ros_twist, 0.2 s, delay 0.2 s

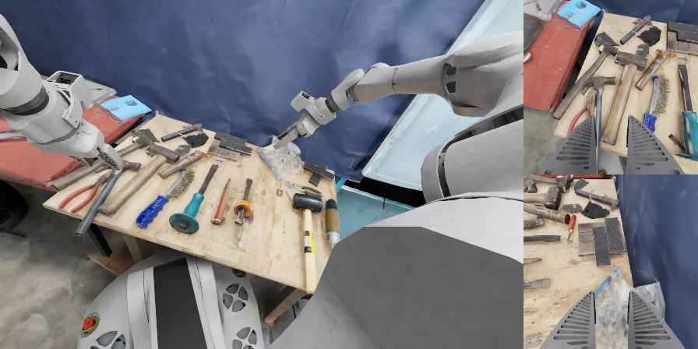R 449 -456 105, 37 34 -87, 75 -66 6, 56. L 362 110 155, 39 -15 -91, -37 -93 0, 55. Base. Head -27 47. Camera -114 -3 577, 58 -44 -68, -40 -89 23

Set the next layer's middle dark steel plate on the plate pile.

right_twist: {linear: {x: 0.035, y: 0.052, z: 0.002}, angular: {x: -0.02, y: 0.00, z: 0.05}}
right_gripper: {position: 0.058}
left_twist: {linear: {x: 0.000, y: 0.000, z: 0.000}, angular: {x: 0.00, y: 0.00, z: 0.00}}
left_gripper: {position: 0.055}
cmd_vel: {linear: {x: 0.000, y: 0.000}, angular: {z: 0.00}}
head: {pan: 0.00, tilt: 0.00}
